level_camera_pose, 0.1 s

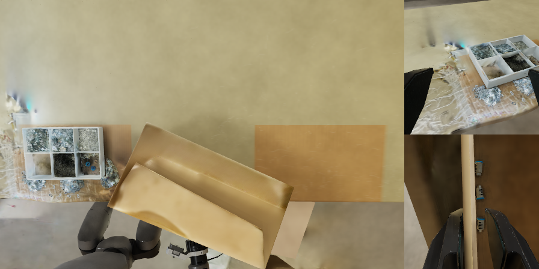R -60 891 -354, -17 30 94, 17 -93 33, 17. L -660 723 -362, 35 28 90, 93 -2 -36, 82. Camera 950, -4 99 -11, 100 4 0
R485723162483530594517407533017 L335681159535528590593498464082

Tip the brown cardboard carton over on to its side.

R483729160482525595512405528019
